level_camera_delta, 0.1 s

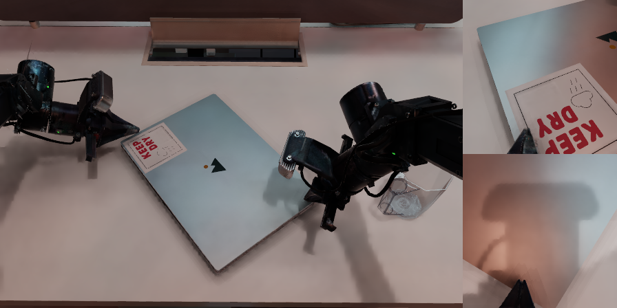R 134 563 344, -40 90 15, 35 0 94, 0. L -189 559 492, 88 43 19, 20 2 -98, 0. Camera 603, 0 79 61, 100 0 0

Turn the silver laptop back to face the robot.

R509500487498501495500 L492502509499499499500
